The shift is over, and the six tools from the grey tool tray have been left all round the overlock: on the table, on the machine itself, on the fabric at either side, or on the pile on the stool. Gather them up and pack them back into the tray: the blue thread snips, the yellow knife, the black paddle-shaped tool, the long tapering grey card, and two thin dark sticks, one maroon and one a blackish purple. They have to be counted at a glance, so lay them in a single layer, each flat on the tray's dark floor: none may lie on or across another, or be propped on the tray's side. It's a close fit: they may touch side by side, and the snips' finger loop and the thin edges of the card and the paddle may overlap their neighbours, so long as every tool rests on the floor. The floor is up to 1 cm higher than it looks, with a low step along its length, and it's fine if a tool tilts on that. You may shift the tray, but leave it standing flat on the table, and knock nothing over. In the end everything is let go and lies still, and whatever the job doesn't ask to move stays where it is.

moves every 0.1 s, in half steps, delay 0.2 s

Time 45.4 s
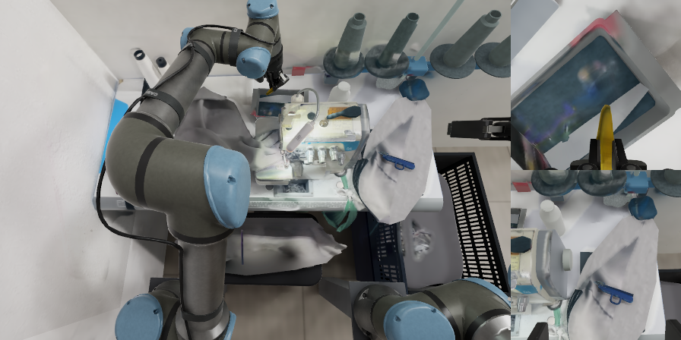C572 R594616305500588547600500499087 L508698389509600498439507579012

L558514475502562491490
L543508480503546493490
L533506485503534495490
L517502492502516498490
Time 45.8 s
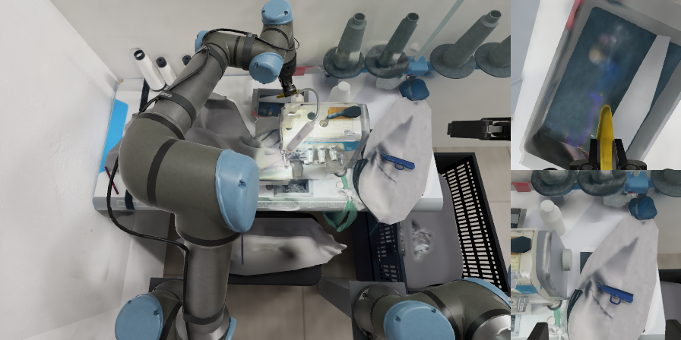C572 R594616305500588547600500499087 L517700385512599496471508595012

L508502498500508500490
hold
hold
hold
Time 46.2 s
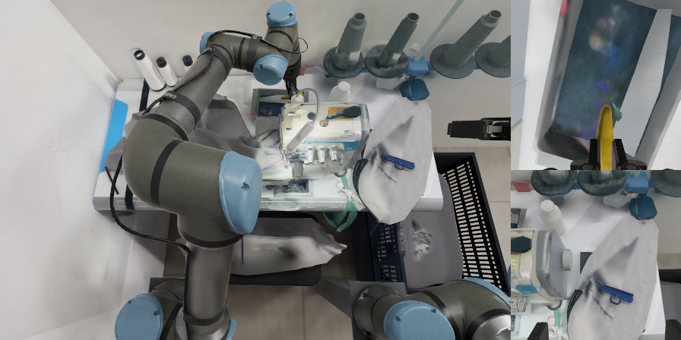C572 R594616305500588547600500499087 L520701384513599495482507598012

hold
L500518500502498500490
L500538500502496500490
L500550498500494498490
L500546498
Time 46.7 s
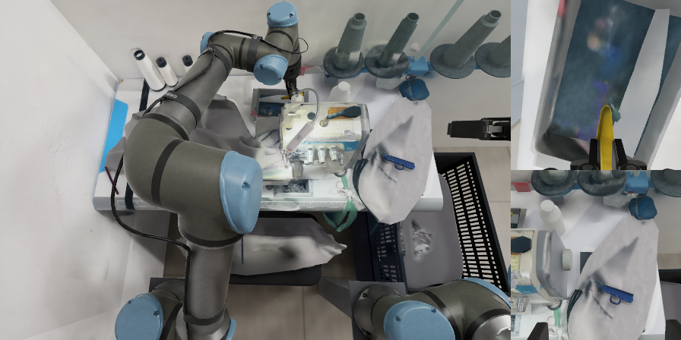C572 R594616305500588547600500499087 L520702384513599496482507598012

L500536498
L498532500
L498522500
L498518500
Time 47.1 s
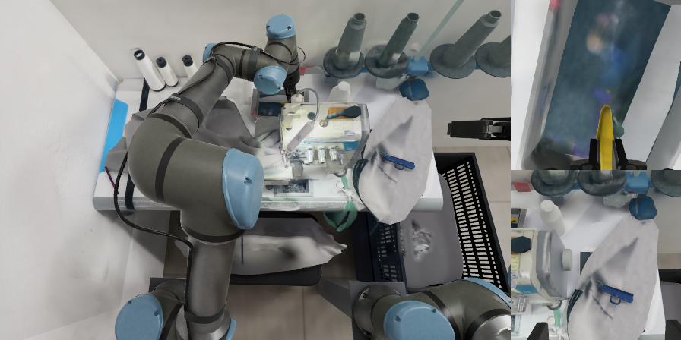C572 R594616305500588547600500499087 L520710383514599495480507598012

L498508500
L498506500
L498502500500498500514
L498500500500500500505
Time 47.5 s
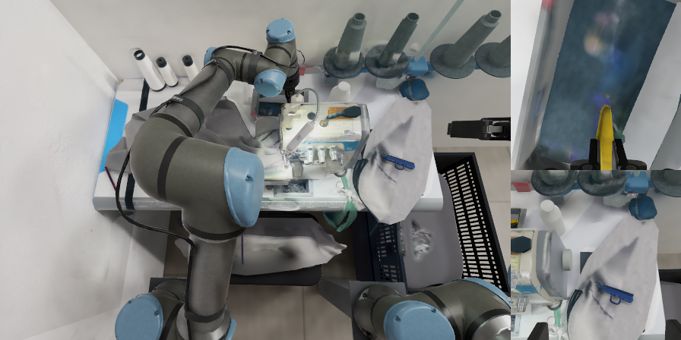C572 R594616305500588547600500499087 L520712383514599495480507598012

L500500500500500500505
hold
hold
hold
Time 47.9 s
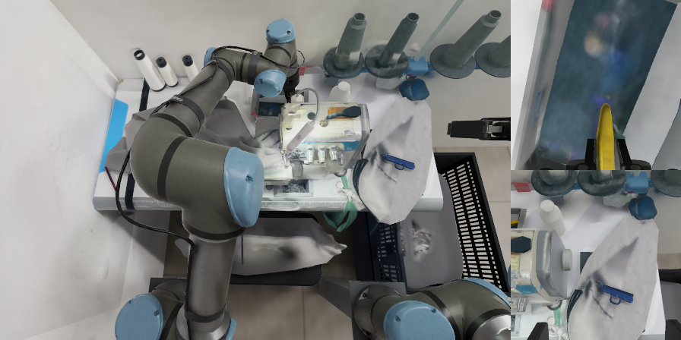C572 R594616305500588547600500499087 L520713383514599495480507598017

L500482502
L500466502
L492454500500492502500
L484452499498484502500
L458454495497462505500
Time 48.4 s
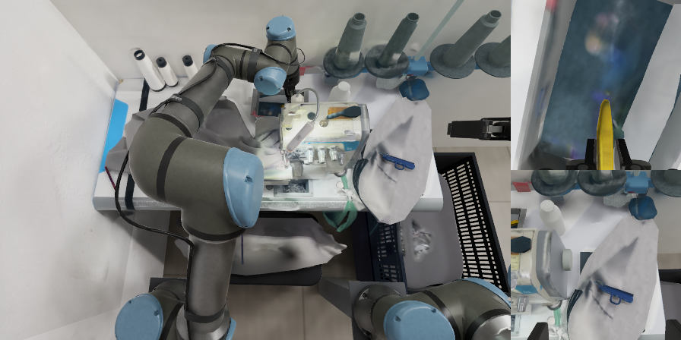C572 R594616305500588547600500499087 L520709383513599495479508598017

L438452489493448506500
L419448475493432508500
L415446465493426508500
L415450447493422508500
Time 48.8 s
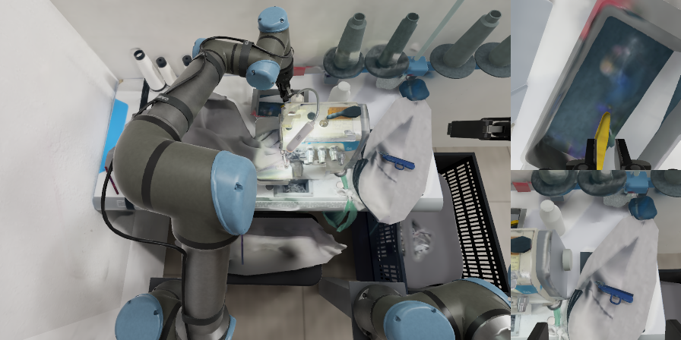C572 R594616305500588547600500499087 L510700382511599496452509587017

L419452440493422508500
L429456425493422508500
L434458420495420507500
L442464410495420507500
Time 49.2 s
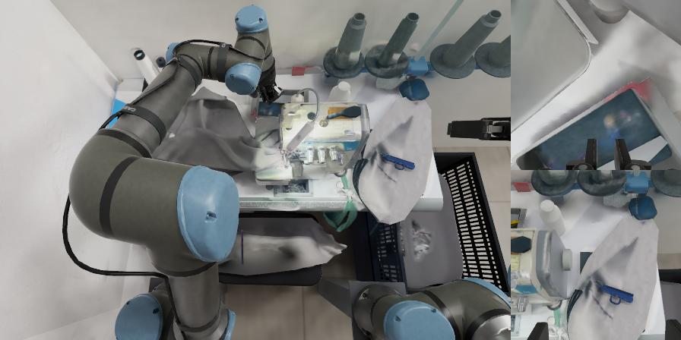C572 R594616305500588547600500499087 L496692371508600496416509553017

L447470407495422507500
L456476401495422507500
L460478400497422507500
L467484395497420507500
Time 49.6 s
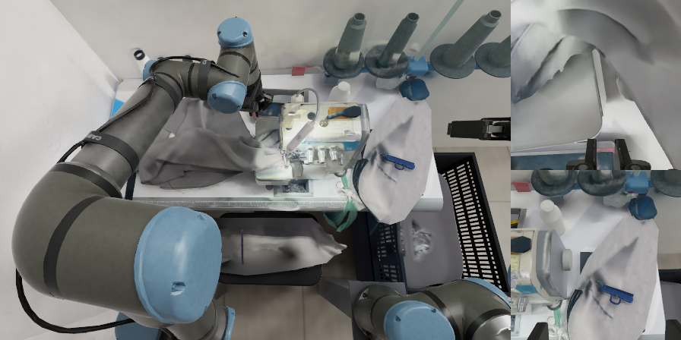C572 R594616305500588547600500499087 L487687357506600496401506512017

L471488394500422508500
L476494391500422508500
L481498392500422508500
L485504391499420506500
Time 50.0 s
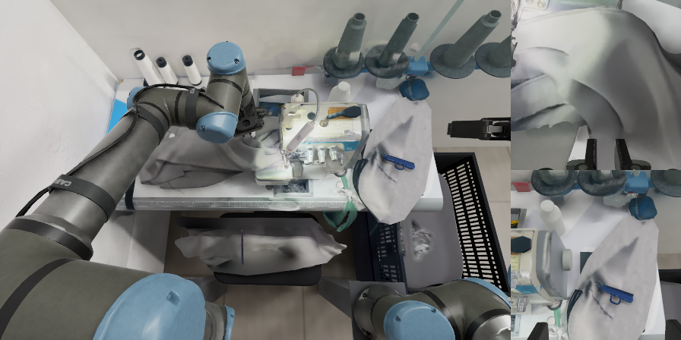C572 R594616305500588547600500499087 L480685335502600497410501457017

L488508390501420506500
R499514504497510505460 L492514389501422506500
R500528508494518510460 L495518391501422506500
R499556516490536519460 L497524392501422506500
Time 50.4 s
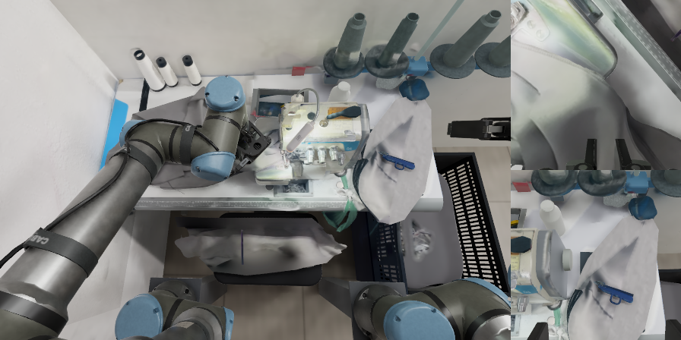C572 R594616305501588547600501498087 L478686316500600498441498419017

R499570523489546523468 L498528394504422507500
R498590529485560526483 L500534396504422507500
R499596531483564526492 L502540395504422507500
R499602531481568527500 L505546399505422505500
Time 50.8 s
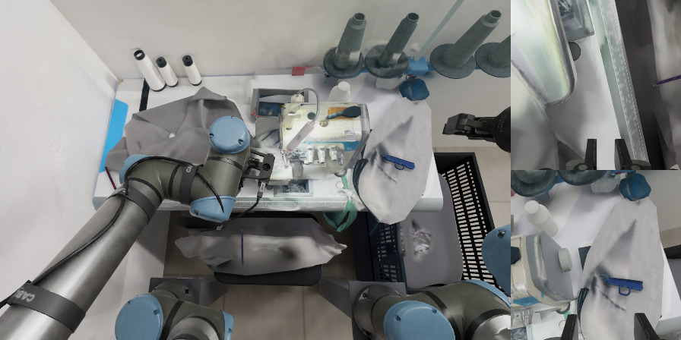C572 R593627308500591540595512471038 L478691296496600498487498401017

R499600531481570527500 L505550401505422505500
R497600531483572524500 L504556405507422505500
R499602531482572522500 L504558407506422507500
R499602531481572518500 L505566411508422507500
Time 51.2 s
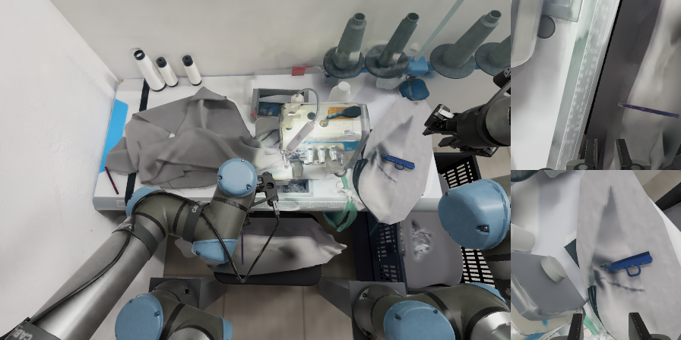C572 R593645314500596529570520432038 L478700278494600499536501407017

R499602531481572516500 L506568413508420507500
R497602531481574514500 L505576417507422505500
R499602531483574514500 L503578421507422505500
R499602531482574512500 L504582425509422504500
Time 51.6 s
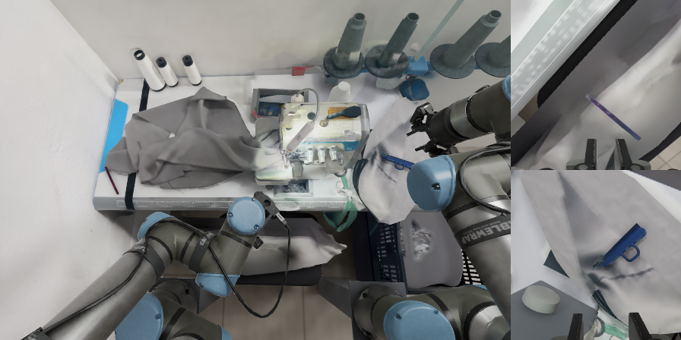C572 R593661319501598519536518408038 L479710265491600499572506431017

R499600531481574508500 L504584425510422506500
R498594527483568506500 L503578436510430506500
R498584527484562503500 L500570445507440505500
R498564521488548503500 L500550461507456503500
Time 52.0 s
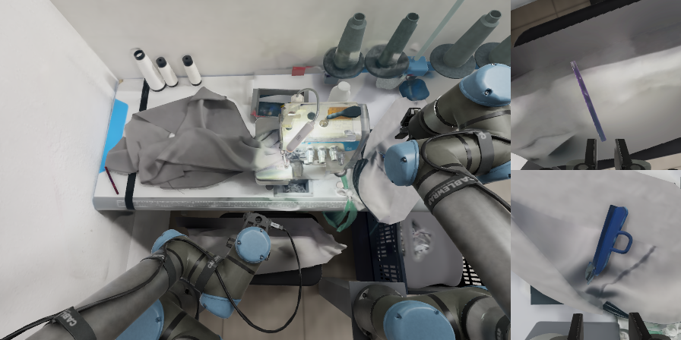C572 R592682325500600506485506401038 L480727250487599500597512479017

R499550516490538502500 L500538469504468501500
R500524508496520501500 L501518485502484502500
R501510504498508500500 L498508492500494500500
hold
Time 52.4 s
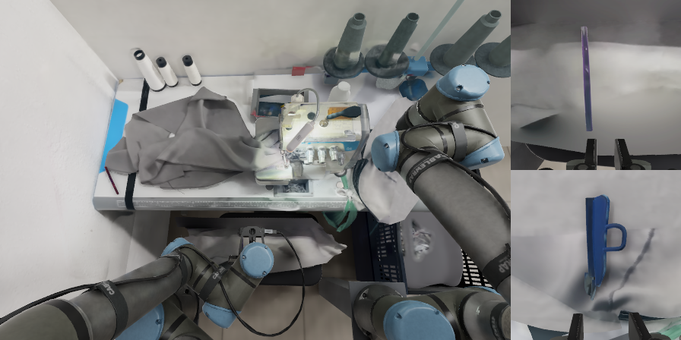C572 R592691328500600500462500408038 L480734245486599500599514501017

hold
hold
hold
R513516495504500509500
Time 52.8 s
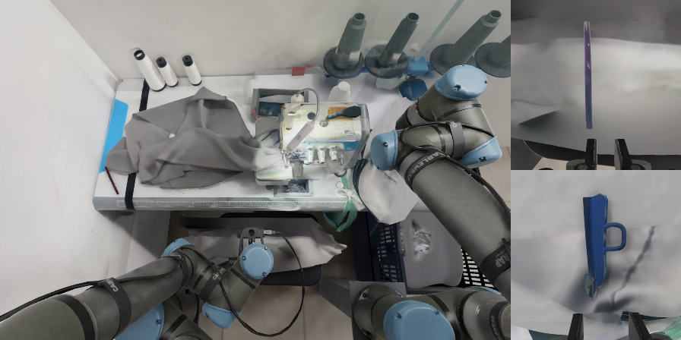C572 R592691328500600500460500408038 L480734244486599500599514502017

R526532488509500521500
R541552483513500530500
R543558482515500533500
R540554485511500524500
R530546487508500517500
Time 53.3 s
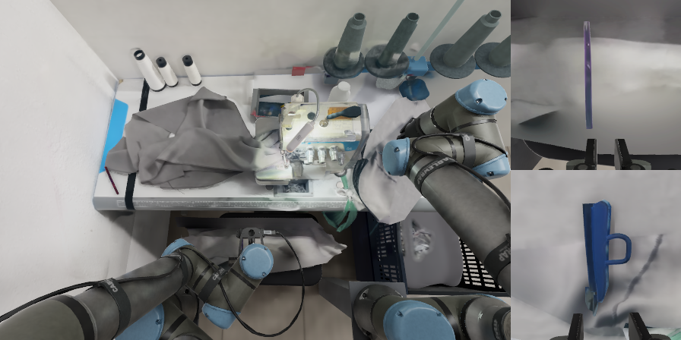C572 R598699326484599507460500408038 L480734244486599500599514502017

R515534493501500506500
R507532494
R500518498
R500510500
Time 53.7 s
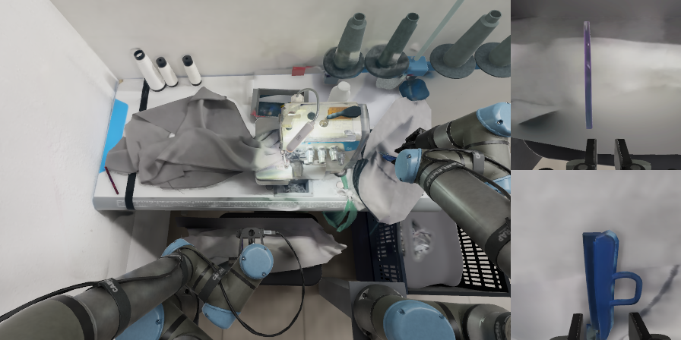C572 R602705325477597510460500408038 L480734244486599500599514502017

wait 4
R500504500
R498510500
R496514501
R496516501
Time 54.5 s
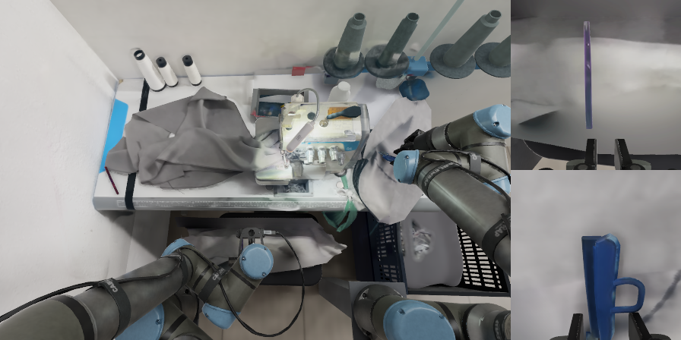C572 R602707325477597510460500408038 L480734244486599500599514502017

R496514501
R496514499
R496510499
R498510498
